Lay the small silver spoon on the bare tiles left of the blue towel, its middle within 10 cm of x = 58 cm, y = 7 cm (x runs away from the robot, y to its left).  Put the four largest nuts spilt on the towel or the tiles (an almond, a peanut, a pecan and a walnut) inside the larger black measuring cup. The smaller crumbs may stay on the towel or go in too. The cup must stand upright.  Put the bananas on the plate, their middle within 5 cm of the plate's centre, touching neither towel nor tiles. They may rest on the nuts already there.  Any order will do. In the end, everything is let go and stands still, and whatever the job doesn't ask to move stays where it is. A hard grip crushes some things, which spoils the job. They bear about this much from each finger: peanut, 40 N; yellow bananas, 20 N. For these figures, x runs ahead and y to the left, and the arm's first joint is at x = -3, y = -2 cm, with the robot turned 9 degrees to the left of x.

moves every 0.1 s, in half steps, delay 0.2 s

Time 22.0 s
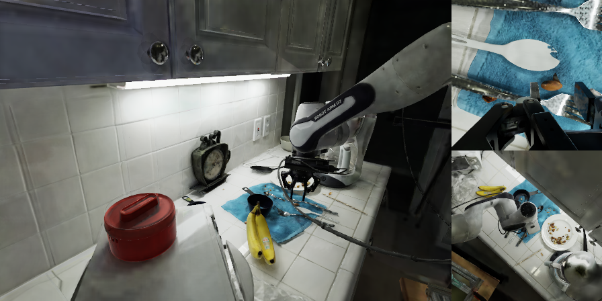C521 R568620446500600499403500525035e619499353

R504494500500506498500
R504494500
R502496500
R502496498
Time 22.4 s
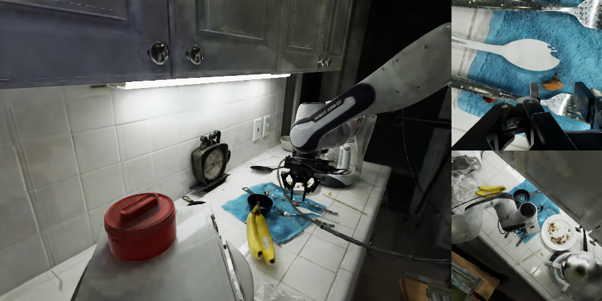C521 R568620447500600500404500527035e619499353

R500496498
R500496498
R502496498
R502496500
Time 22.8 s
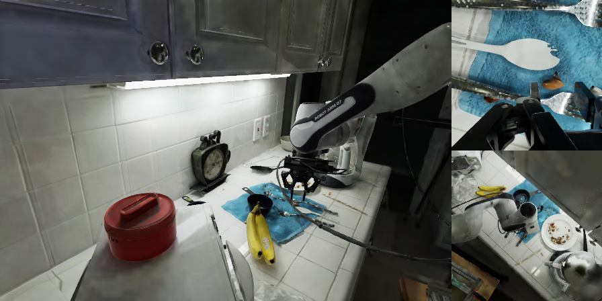C521 R568620447500600500404500528035e619499353

R504498500
R504498498
hold
hold
hold
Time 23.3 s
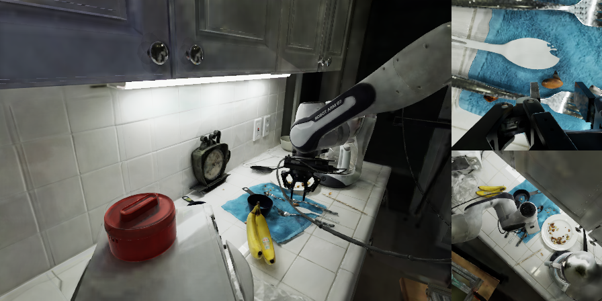C521 R569620447500600500404500528035e619499353

hold
hold
hold
hold
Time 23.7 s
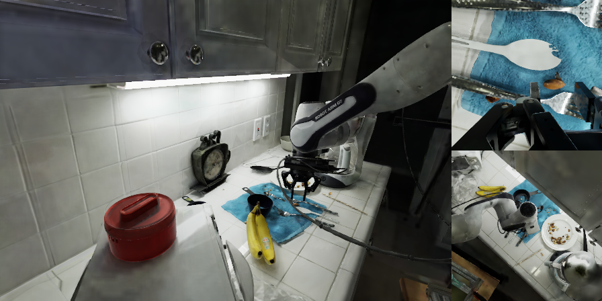C521 R569620446501600499404501528035e619499353

R498510504502504502500
R496518504504508504500
R496520504504508504500
R496526504504506504500
R493530505506504505500
R491532507505502507500
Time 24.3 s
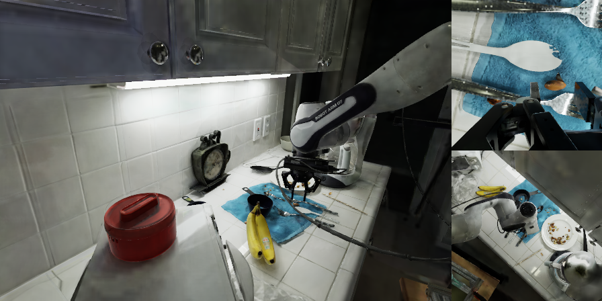C521 R569620446501600499405501530035e619499353

R491534507503502506500
R489536507503502506500
R487534507503502506500
R487532507503502506500
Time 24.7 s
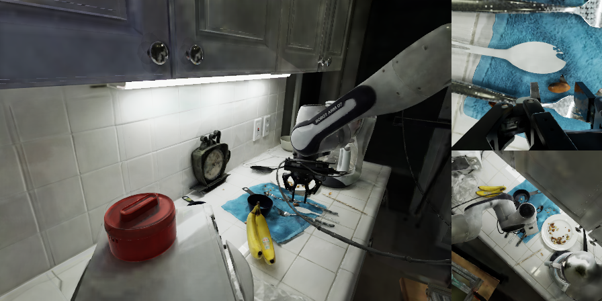C521 R570622446501600500405501531035e619499353

R485528507503500506500
R485524507503500506500
R485522507503500506500
R485520507503502506500
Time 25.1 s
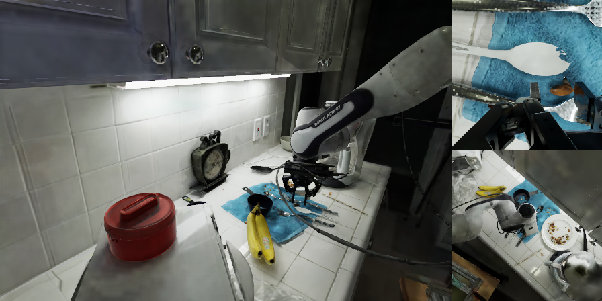C521 R570624446502600500405501531035e618499354

R485518507503502506500
R485518507503502506500
R489518505501500506465
R494514503500500504465
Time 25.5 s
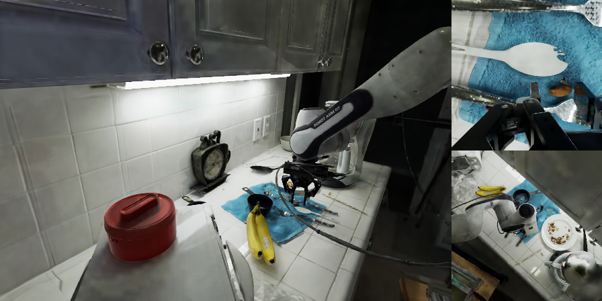C521 R569625446500600501405500531035e618500354

R498506502500498502468
R504504500498498500477
R506508501498498500483
R504510496
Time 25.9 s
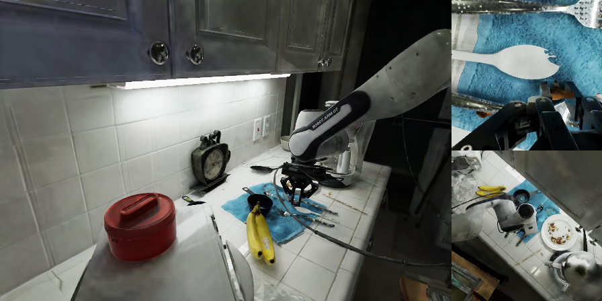C521 R568625447498600502405497532004e617500354

R504510498
R504510498
R504510498
R504510496
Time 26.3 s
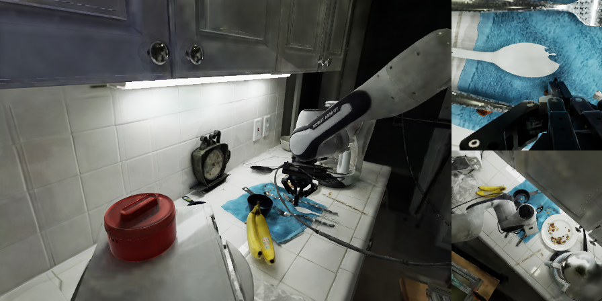C521 R568625447498600502405497532000e617500354

R504510496
R504510496
R504510496
R504510496
R504510496
R504510496
R504510496
R504510496
R504510496
R504510496
R504510496
R504510496
R504510496
R504510496
R504510496
R504510496
R504500496
R504492496
R504484498502498502535
R504478498503498506535
R504478496503498506532
R503478494503500506523
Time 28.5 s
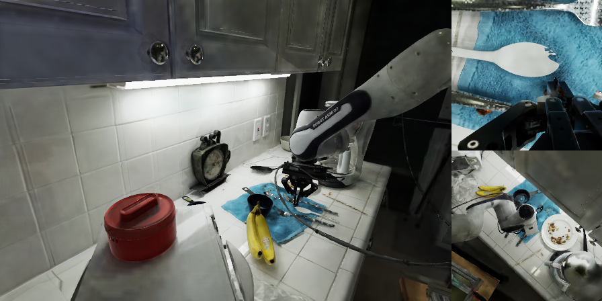C521 R568625447497600502405497531012e617500354

R501476494501500506514
R499474494502500504506
R499474494
R499474494
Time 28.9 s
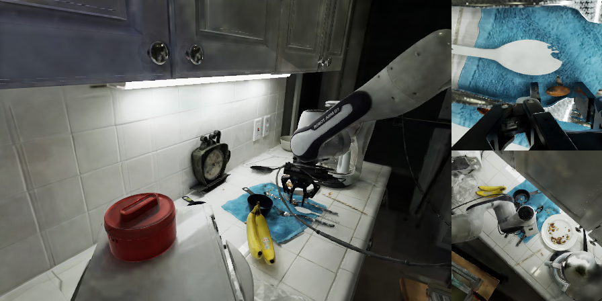C521 R568626448497600503405496532035e618500354

R501478494
R501484494
R503492494
R502500496
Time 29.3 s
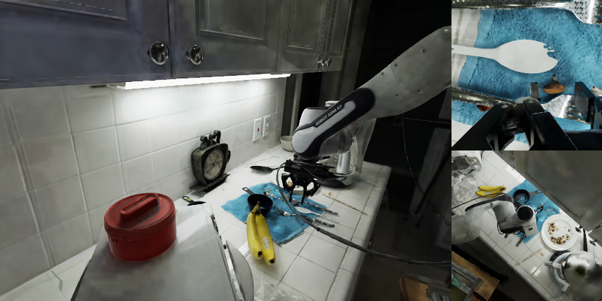C521 R568623447495600504405494532035e619499353

R502504500
R502506502
R502504504
R502504504
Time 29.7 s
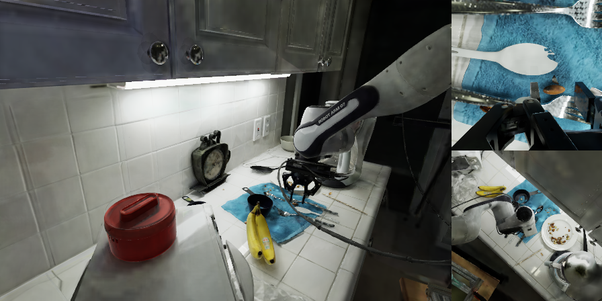C521 R568622446494600503405493532035e620498352

R501504506
R501504506
R502504504
R502504504
R500502504
R500502504
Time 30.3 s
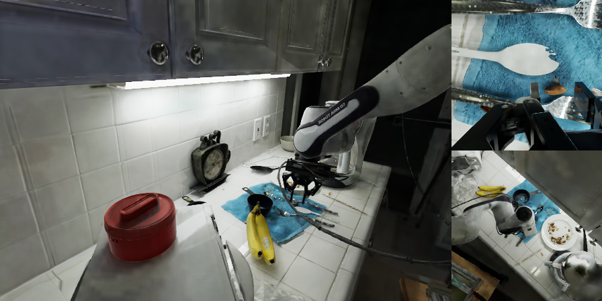C521 R568622446495600504405494531035e620498353

R499500506
R497500506
R497498506
R497498506
R498498504
hold
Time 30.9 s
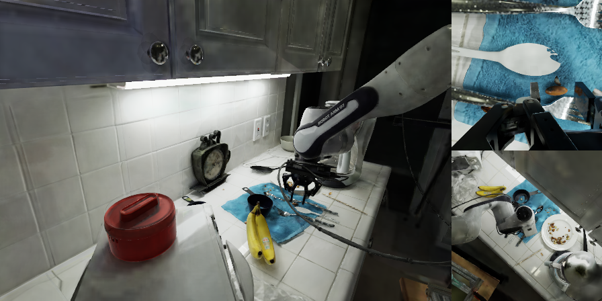C521 R568623446495600504405494531035e620498353

hold
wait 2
R500506500498490496500
R498510502495478491500
R496516502495480493500
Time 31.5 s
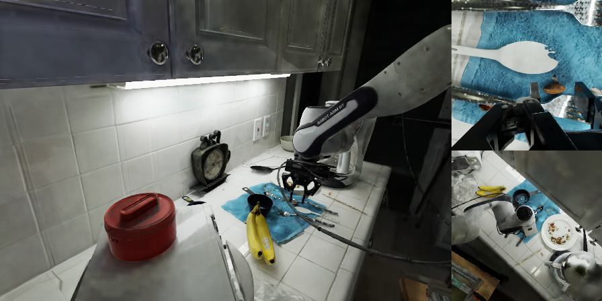C521 R568623447495600504405494530035e619499353

R496520498494484495500
R498516496494490497500
R499514494494492497500
R499510494496494500500
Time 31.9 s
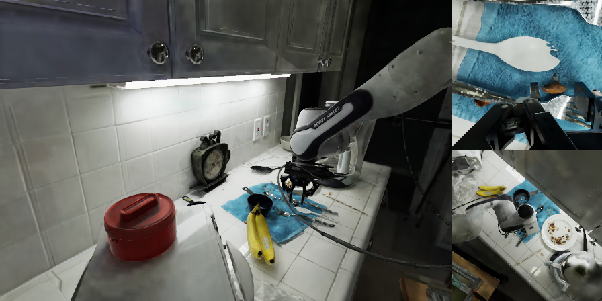C521 R568625448498600503403497525035e618500354

R499508494496494500500
R499508492496494500500
R499508492496494500500
R499510492496494500500
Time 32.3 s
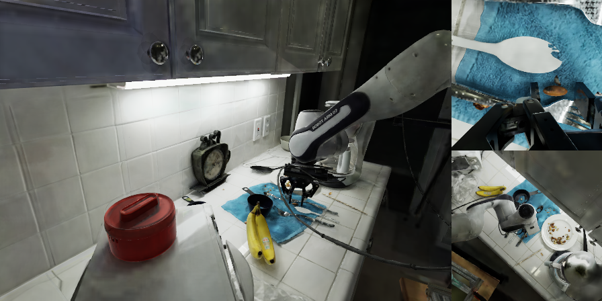C521 R568626448499600503403498524035e617500355

R499510492496494500500
R499510492496494502500
R499510492496494502500
R499510492496494500500
R499508492496496500465
R499508492496498500465
R501510492496498500468
R505510490496500500477
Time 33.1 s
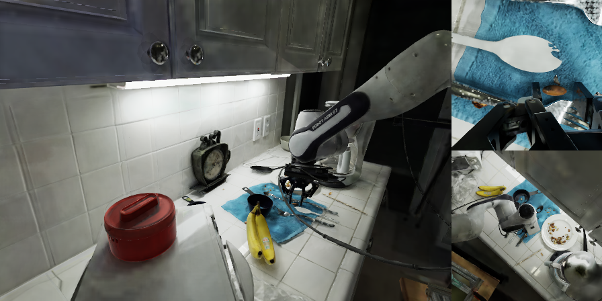C521 R567626448498600503402498522023e617500355

R505512490496500500486
R503514488
R505514488
R505514488
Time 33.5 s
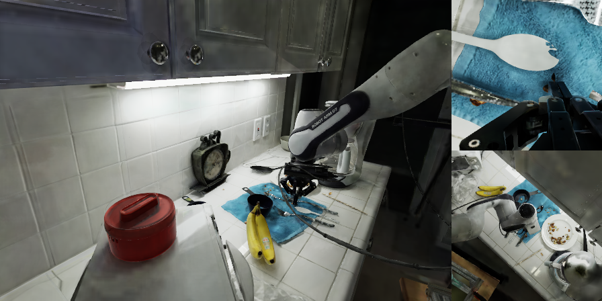C521 R567625448498600503402498521000e617500355

R505514488
R505514488
R505514488
R505514488
R505514488
R505514488
R505514488
R505514488
R505514488
R505514488
R505514488
R505514488
R505514488
R505514488
R505514488
R505514488
R505514488
R505514488
R505496488
R505478488
R501460492
R499442494
R494438501500496500525
R491438505500490500525
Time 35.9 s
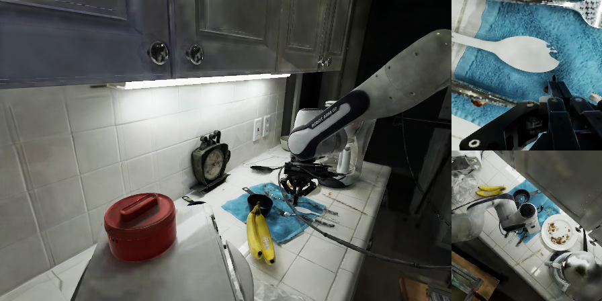C521 R567624448499600501402499521000e617500355

R489446505500476500522
R489454507500462500513
R485462509502454500500
R485466513502450498500
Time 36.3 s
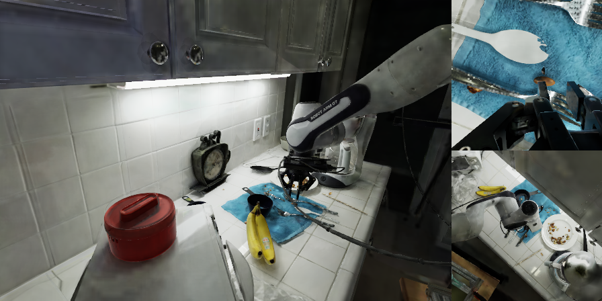C521 R564619449498600500401498511025e618500355

R482472516502450498500
R480476520502450498500
R478482522502450496500
R475484524502448496500
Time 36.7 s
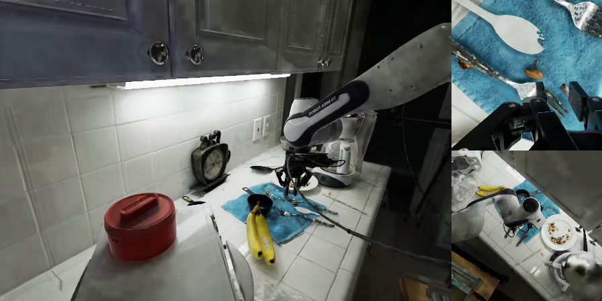C521 R561617450498600500401498486025e617501356

R475486526502448496500
R475488528502448496500
R477490528502448496500
R477490528502450496500
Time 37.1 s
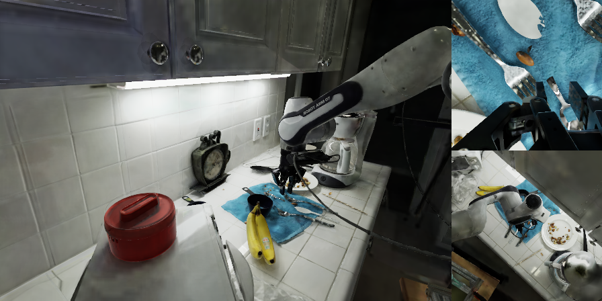C521 R557617452498600500408498460025e615503358

R484488522502464496500
R486488521502468498500
R488488519502470498500
R488488519502468498500
